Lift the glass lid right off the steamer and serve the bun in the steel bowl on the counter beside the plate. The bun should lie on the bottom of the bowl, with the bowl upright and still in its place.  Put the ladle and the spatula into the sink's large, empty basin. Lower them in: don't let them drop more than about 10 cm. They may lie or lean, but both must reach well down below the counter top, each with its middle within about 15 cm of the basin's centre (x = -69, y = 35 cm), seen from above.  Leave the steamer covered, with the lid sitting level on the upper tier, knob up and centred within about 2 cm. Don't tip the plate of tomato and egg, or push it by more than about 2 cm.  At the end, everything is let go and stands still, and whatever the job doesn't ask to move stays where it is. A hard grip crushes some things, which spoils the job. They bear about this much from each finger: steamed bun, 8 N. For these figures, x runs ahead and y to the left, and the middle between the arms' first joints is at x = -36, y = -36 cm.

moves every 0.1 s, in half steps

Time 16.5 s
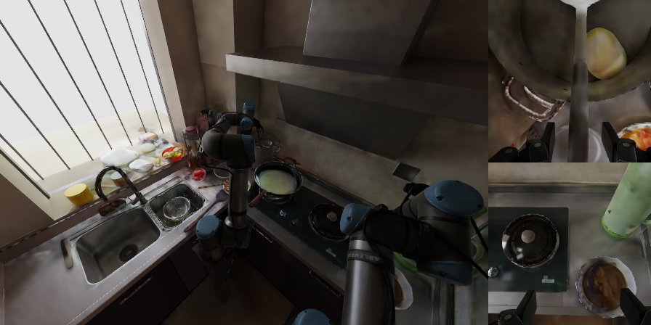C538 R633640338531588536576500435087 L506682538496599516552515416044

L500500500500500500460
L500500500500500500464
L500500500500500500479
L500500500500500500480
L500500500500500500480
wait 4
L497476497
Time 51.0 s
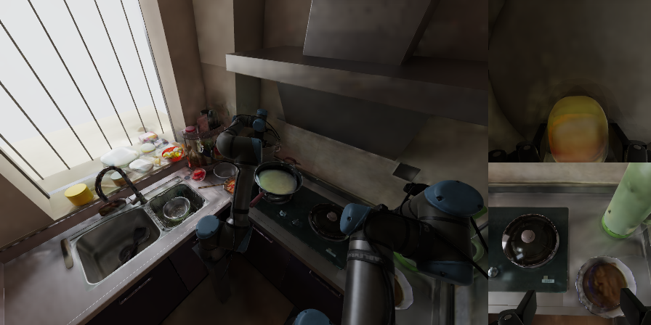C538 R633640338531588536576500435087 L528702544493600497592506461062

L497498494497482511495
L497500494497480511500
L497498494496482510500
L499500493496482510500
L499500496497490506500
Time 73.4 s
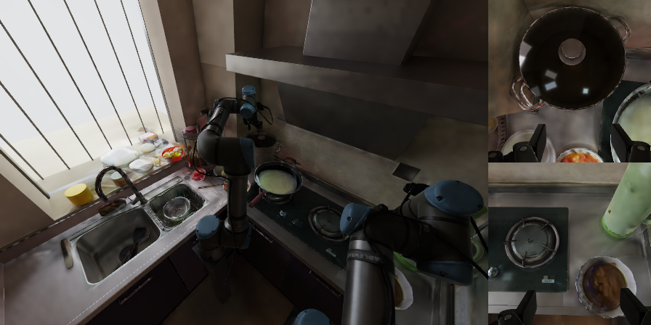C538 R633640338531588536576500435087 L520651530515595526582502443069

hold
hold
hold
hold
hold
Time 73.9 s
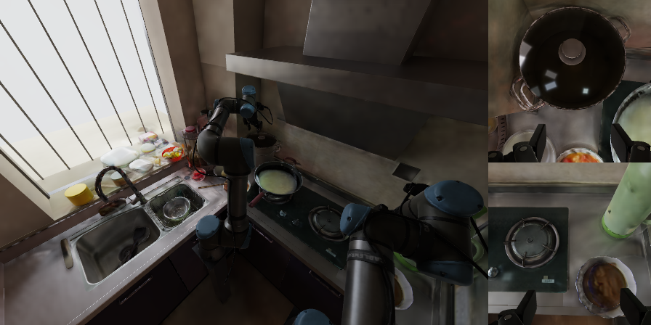C538 R633640338531588536576500435087 L520651530516595526582502443069

done
